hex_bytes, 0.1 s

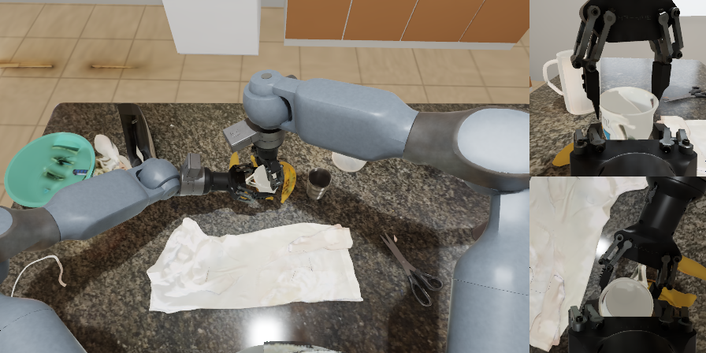R 6 718 395, 0 100 0, -47 0 88, 72. L 19 755 398, 93 34 13, 14 0 -99, 65. Camera 889, 0 87 49, 100 0 0

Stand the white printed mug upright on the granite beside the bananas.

800800800800800800728800800800800800800892
